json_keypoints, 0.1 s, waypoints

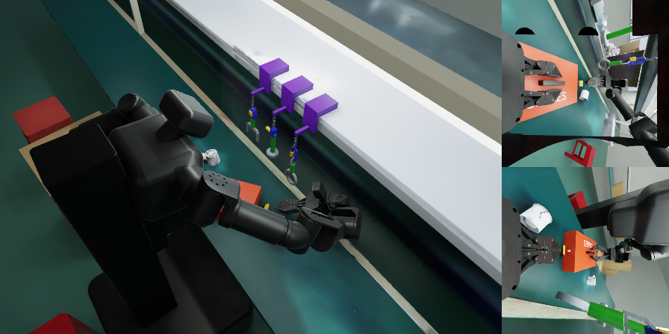R 332 -153 69, -60 68 -41, 75 66 0, 0. L 191 26 92, 53 -71 -46, -80 -60 0, 31. Camera -234 -789 1292, 37 54 -76, 82 -57 -1
{"right": {"points": [404.4, -235.3, 118.1, 324.5, -159.8, 69.0, 339.5, -146.6, 68.9]}, "left": {"points": [127.9, 111.1, 147.4, 170.8, 10.3, 92.2, 211.9, 40.8, 92.1]}}

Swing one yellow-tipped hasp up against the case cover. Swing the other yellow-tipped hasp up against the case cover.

{"right": {"points": [404.6, -234.8, 118.7, 325.1, -158.9, 69.4, 340.2, -145.8, 69.3]}, "left": {"points": [115.3, 129.8, 171.7, 155.9, 28.0, 115.6, 200.4, 60.7, 115.6]}}
